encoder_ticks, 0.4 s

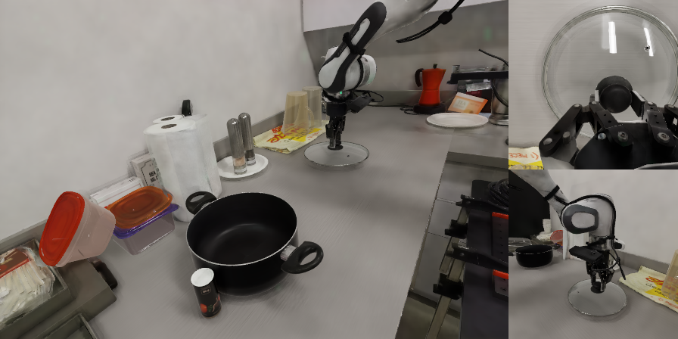R joints -21 39 -5 -98 4 138 -26, 611 -285 71, 0 1 -100, 0 100 1, 46. Camera 254 591 437, 60 -67 -44, -77 -62 -12
1808,2497,1994,932,2093,3623,1752,46

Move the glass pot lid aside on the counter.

1762,2559,1989,1056,2094,3561,1708,6
